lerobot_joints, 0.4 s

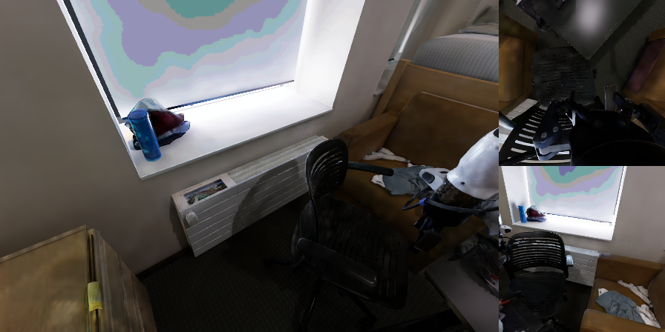R joints 29 8 26 -151 -9 159 23, 226 364 51, -1 1 -100, -64 77 1, 88. Camera 25 890 570, 74 -15 -66, -18 -98 2
{"j1.pos": 29.3, "j2.pos": 8.2, "j3.pos": 26.5, "j4.pos": -151.0, "j5.pos": -8.6, "j6.pos": 158.6, "j7.pos": 22.5, "grip.pos": 100}

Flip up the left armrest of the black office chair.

{"j1.pos": 38.8, "j2.pos": 18.6, "j3.pos": 20.2, "j4.pos": -143.9, "j5.pos": -22.4, "j6.pos": 162.9, "j7.pos": 34.5, "grip.pos": 100}
